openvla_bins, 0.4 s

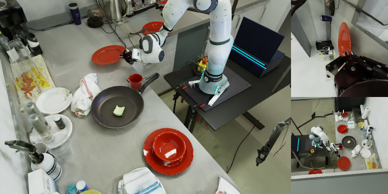R -175 -290 1442, -82 -10 57, 32 74 59, 4. Camera 985, 0 -65 -76

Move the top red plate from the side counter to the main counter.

125 135 136 128 128 128 0
